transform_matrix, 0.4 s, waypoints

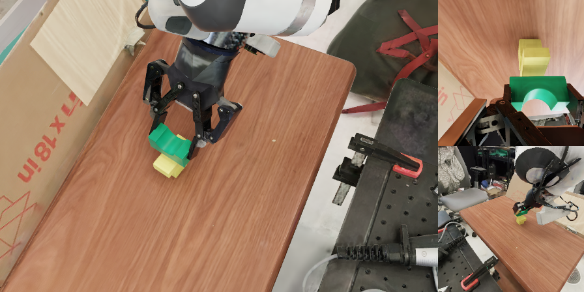R 593 7 76, 8 58 -81, -99 15 1, 61. Camera 356 350 863, 20 -41 -89, -90 -44 0
matrix: -0.124 -0.989 0.083 0.593 -0.800 0.149 0.581 0.007 -0.587 0.006 -0.810 0.076; gripper: 0.061

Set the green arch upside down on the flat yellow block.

matrix: -0.123 -0.988 0.098 0.595 -0.780 0.157 0.605 0.008 -0.613 -0.002 -0.790 0.080; gripper: 0.021
